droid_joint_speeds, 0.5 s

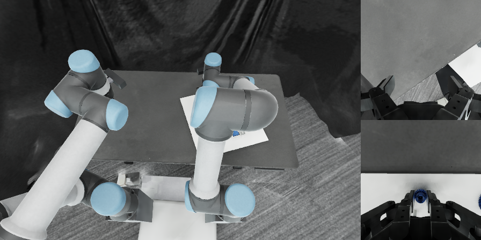R joints -185 -64 106 -132 -90 -21, 592 -171 34, 0 1 -100, 28 -96 0, 20. L joints -204 -117 115 -89 -89 17, 332 252 310, 1 1 -100, -65 -76 -1, 85. Camera -92 -42 1046, 46 2 -89, 1 -100 -2

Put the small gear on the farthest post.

[0.00, 0.01, 0.00, -0.02, 0.00, 0.00, 1.00, 0.00, 0.00, 0.00, 0.00, 0.00, 0.00, 0.00]
